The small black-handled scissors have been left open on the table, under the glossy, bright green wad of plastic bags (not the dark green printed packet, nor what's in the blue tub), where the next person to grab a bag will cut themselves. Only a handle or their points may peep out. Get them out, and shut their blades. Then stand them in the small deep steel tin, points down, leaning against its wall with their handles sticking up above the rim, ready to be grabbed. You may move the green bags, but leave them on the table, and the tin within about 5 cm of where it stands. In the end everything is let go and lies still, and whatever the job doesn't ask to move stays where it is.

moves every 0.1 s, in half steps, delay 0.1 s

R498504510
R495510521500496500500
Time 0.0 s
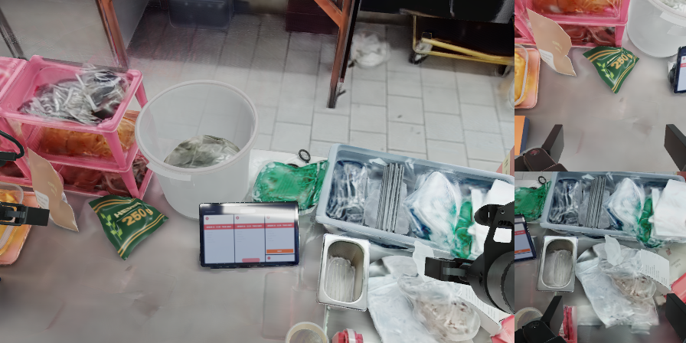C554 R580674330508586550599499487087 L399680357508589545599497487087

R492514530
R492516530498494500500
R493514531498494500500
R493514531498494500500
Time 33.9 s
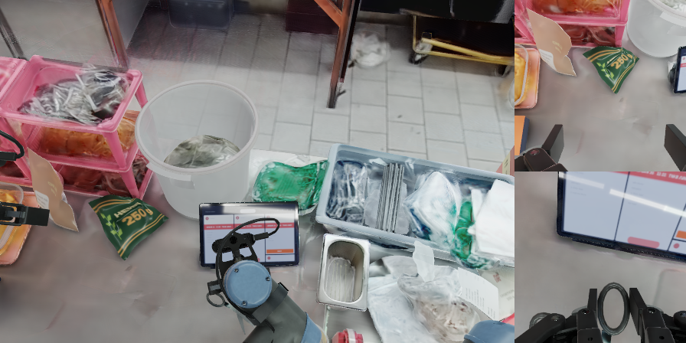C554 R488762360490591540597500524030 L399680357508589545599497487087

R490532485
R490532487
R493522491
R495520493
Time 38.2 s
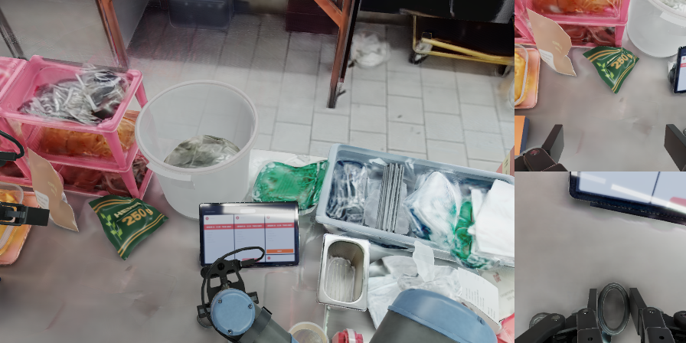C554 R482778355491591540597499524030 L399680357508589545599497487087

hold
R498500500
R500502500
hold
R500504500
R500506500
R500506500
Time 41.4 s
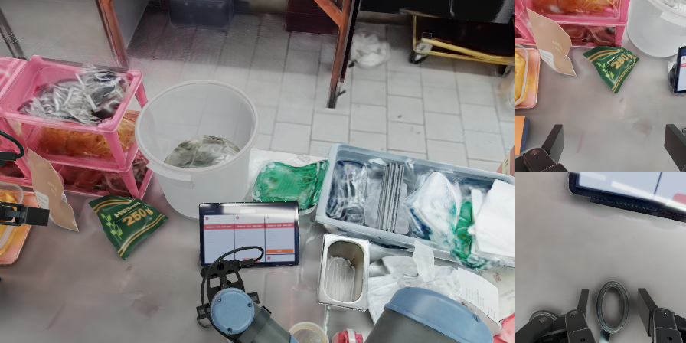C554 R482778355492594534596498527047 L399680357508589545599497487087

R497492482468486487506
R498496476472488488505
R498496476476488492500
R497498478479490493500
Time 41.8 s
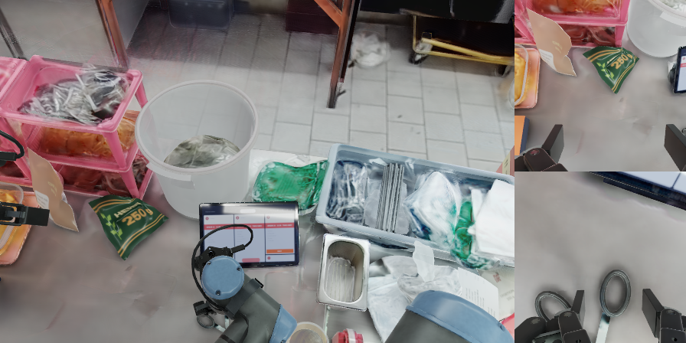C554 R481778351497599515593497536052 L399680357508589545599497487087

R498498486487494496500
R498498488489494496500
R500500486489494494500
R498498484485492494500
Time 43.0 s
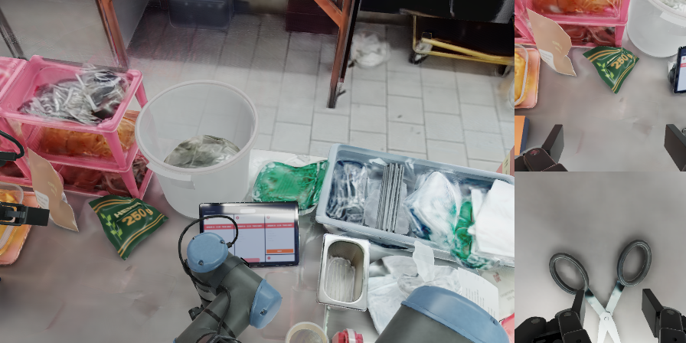C554 R481778343506600493589498546052 L399680357508589545599497487087

R497500494493496497500
R497500494494496499500
hold
R500500498496498499500
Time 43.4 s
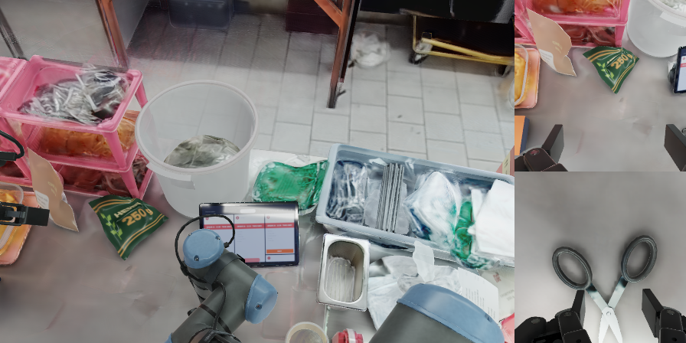C554 R481777342507599489588499548052 L399680357508589545599497487087

R499500496495498497500
R499500494493496497500
R499500494491496497500
R499500494491496497500
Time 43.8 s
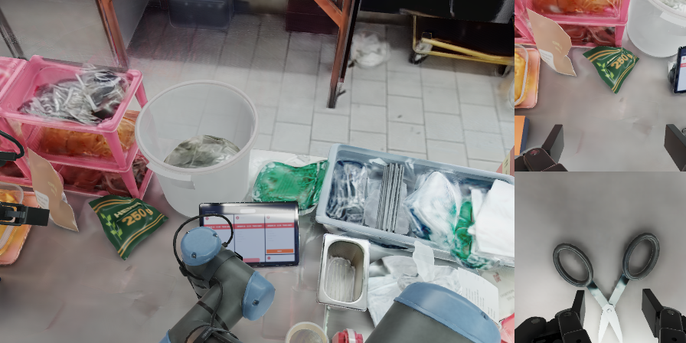C554 R481777341509599486587499550052 L399680357508589545599497487087

R499500496491498497500
R499500494493496497500
R499500494491496497500
R499500494493496497500
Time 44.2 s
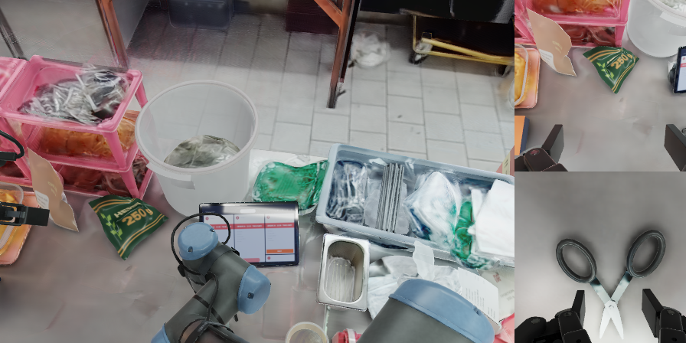C554 R481777340512597481586500552052 L399680357508589545599497487087

hold
hold
hold
hold
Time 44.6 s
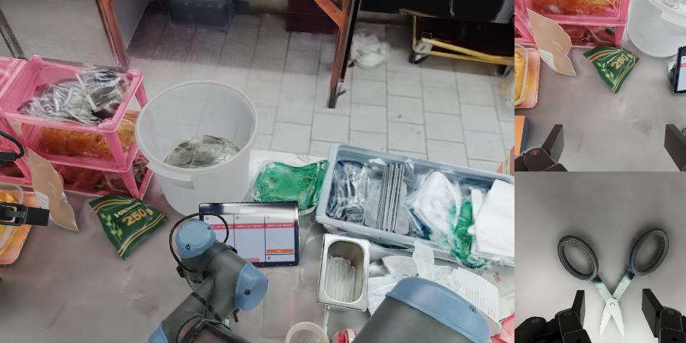C554 R481778340513597479585500552052 L399680357508589545599497487087

R498504500
R498506500
R498510500500500500494
R498510500500500500494
R500510500500500500487
R502508498500500500492
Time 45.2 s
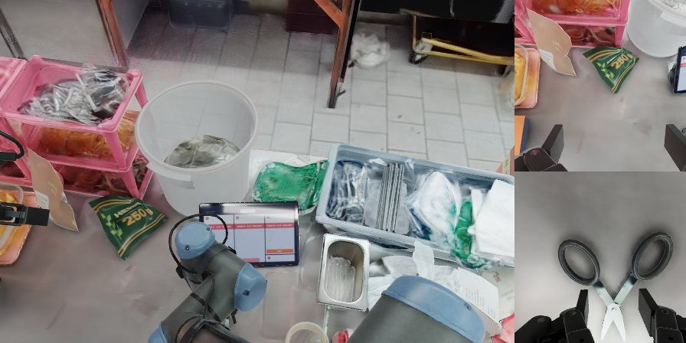C554 R480779340513597479585500552046 L399680357508589545599497487087

R502506498500500500484
R502504498500500500491
R500502500500500500485
R502496500500500500492
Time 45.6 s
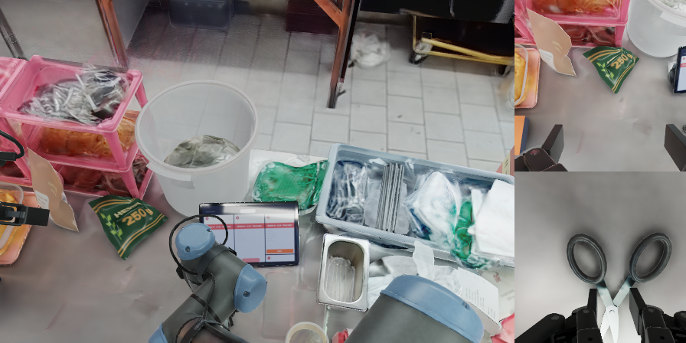C554 R480779340513597479585500553029 L399680357508589545599497487087

R500500500500500500486
R506494497500500500493
R502496502500500500493
R502494502
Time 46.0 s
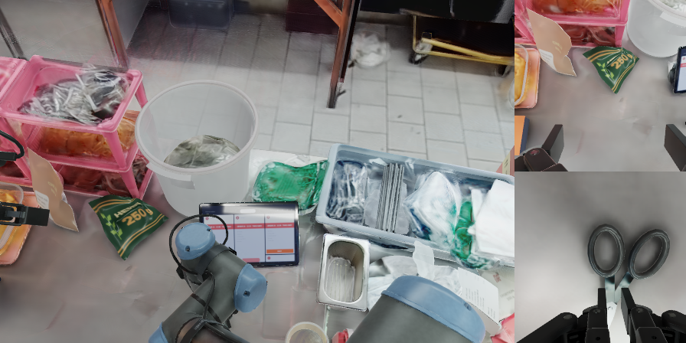C554 R481779340513597480585500553015 L399680357508589545599497487087

R502498502500502500518
R502500500500502500518
R502500500500500500534
R498498502500500500522
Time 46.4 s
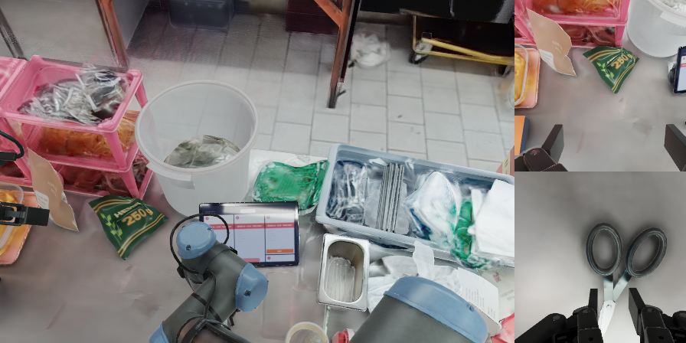C554 R481778340513597479585500552033 L399680357508589545599497487087

R495496509500500500535
R492496513500500500523
R492500515500500500525
R492502515500500500516
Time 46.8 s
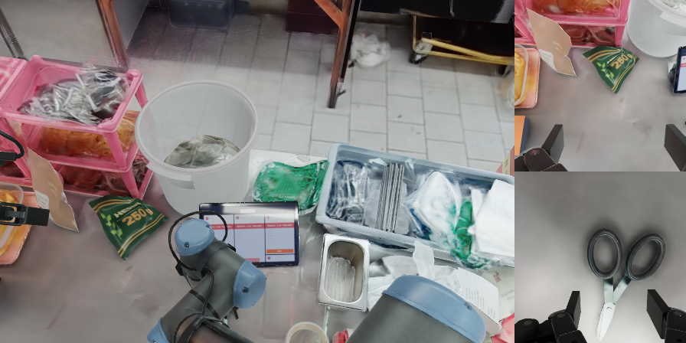C554 R480778342513597479585500553069 L399680357508589545599497487087

R492502515500502500507
R494500513
R494500511
R495500509
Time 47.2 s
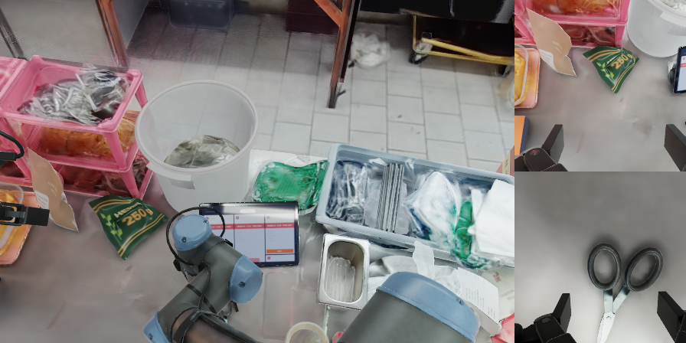C554 R478778344512597479585500552076 L399680357508589545599497487087

R495500509
R497500509
R495500509
R497500507
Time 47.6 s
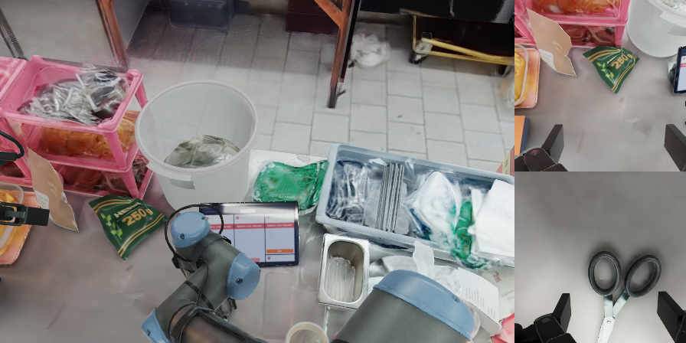C554 R477778346512597479585500552076 L399680357508589545599497487087

R497502507
R499502506
R497502507
R499500504
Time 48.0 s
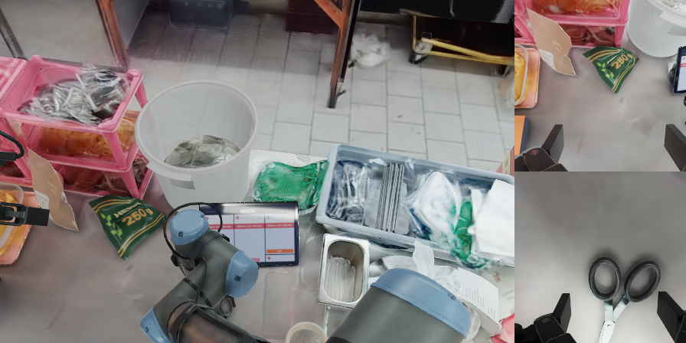C554 R477778347512597479585500552076 L399680357508589545599497487087

R499500504
R499500504
R499500506
R499500506
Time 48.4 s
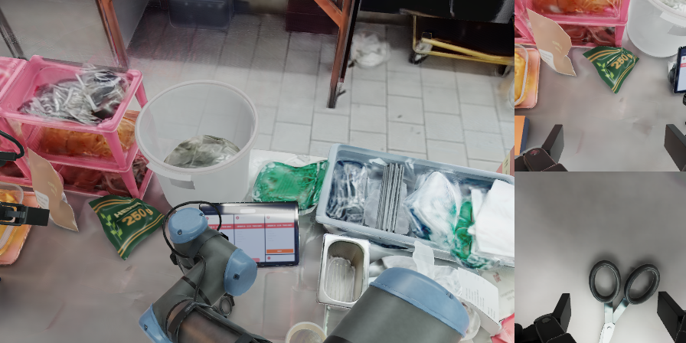C554 R476778348512597479585500552076 L399680357508589545599497487087

R499500506
R497502505
R497502505
R499502504
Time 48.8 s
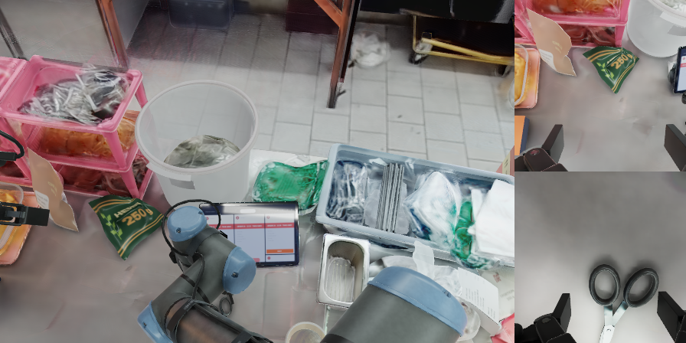C554 R475778349512597479585500552076 L399680357508589545599497487087

hold
hold
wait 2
R502502500500504500500
R502502502500508500500
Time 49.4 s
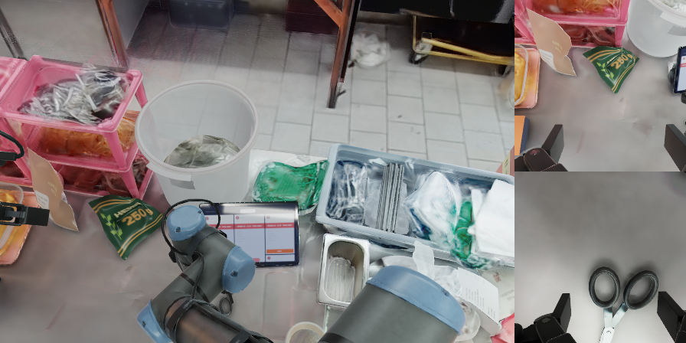C554 R475778349512597479586500552076 L399680357508589545599497487087

R504504501500512500500
R504504501500514498500
R502504502500512500500
R502504500500512500500
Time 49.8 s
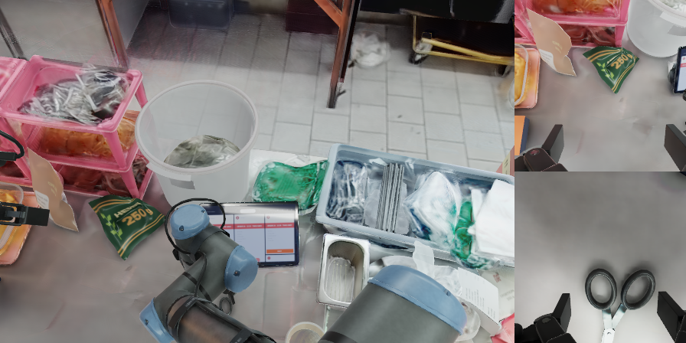C554 R476778349511597478589499545076 L399680357508589545599497487087

R502502502500510500500
R504504499500512500500
R504504501500512500500
R502504502500512500500
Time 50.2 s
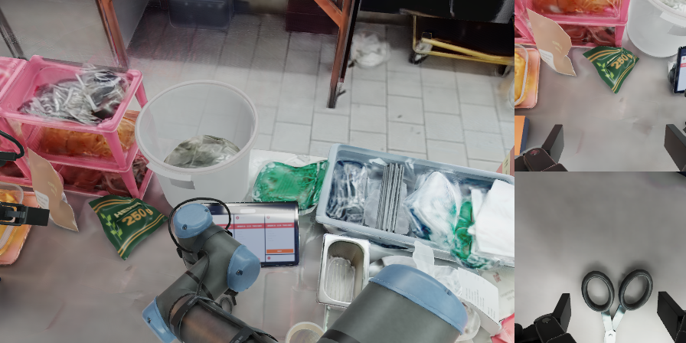C554 R477779350509597478592500538076 L399680357508589545599497487087

R502504502500510500500
R502504500500508500500
R500504502500508500500
R502504500500508500500
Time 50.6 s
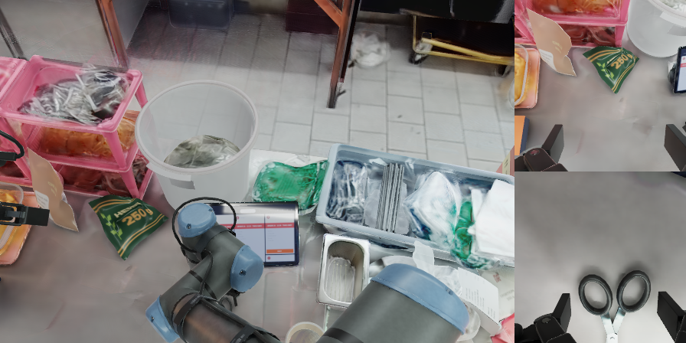C554 R477780350509597477594499533076 L399680357508589545599497487087

R500506500
R500506500
R500506500
R500504500
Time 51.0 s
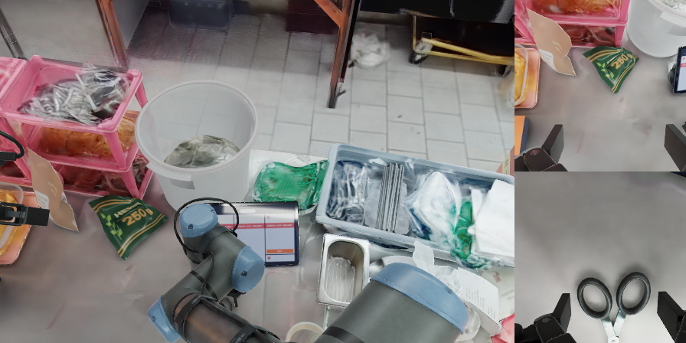C554 R477781350508597477595499531076 L399680357508589545599497487087

R500504498
R500504498
R500504498
R500504500
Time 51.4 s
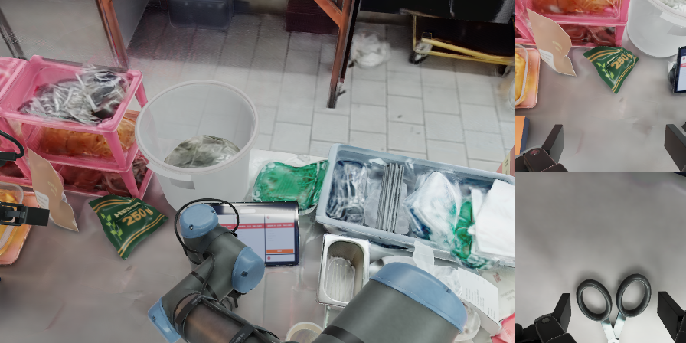C554 R477781350508597477595499531076 L399680357508589545599497487087

R500504500
R500504500
R500504500
hold
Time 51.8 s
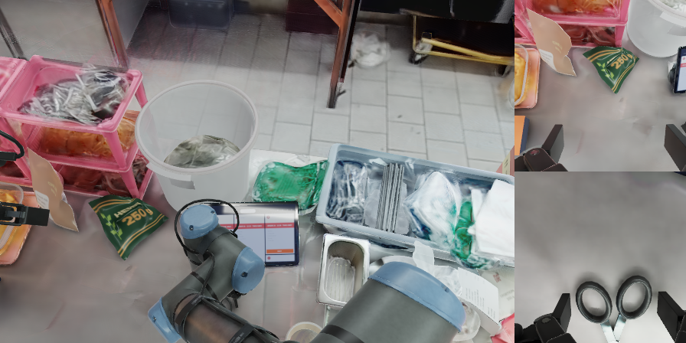C554 R477782350508597477595499531076 L399680357508589545599497487087

R500504498
hold
R500504498
R500504498
R500504498
R500504498
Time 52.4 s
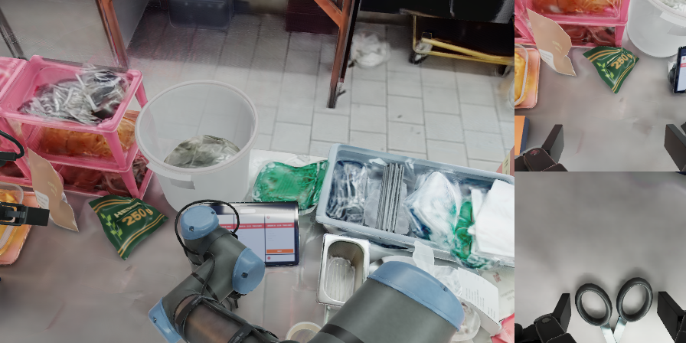C554 R477782350508597477595499531076 L399680357508589545599497487087

R500500500
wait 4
R498494502
R497490505
R496490503500500502495
R498492500500500502495
R500496500500500502490
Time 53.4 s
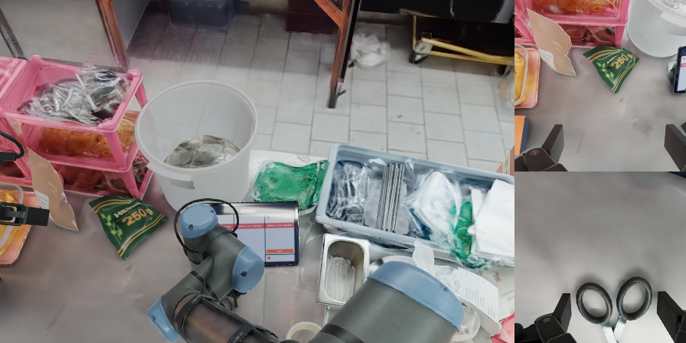C554 R477782350507597477595500531071 L399680357508589545599497487087

R500496502500500500494
R500498500500500500487
R500498500500500500493
R498498500500500500486
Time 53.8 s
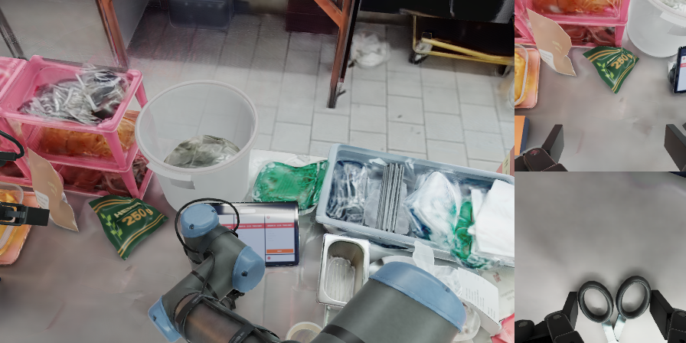C554 R477781350507597477595500531063 L399680357508589545599497487087

R498498502500500500488
R500496500500500500483
R500496498500500500483
R502476498500500500483
